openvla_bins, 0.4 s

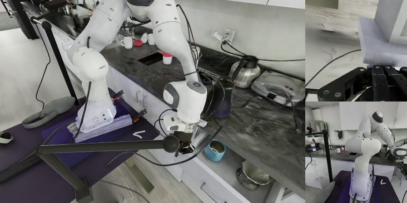R 112 238 663, -10 85 51, 78 39 -49, 0. Camera 549, 0 -75 -67

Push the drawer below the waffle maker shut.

157 112 149 158 142 112 0
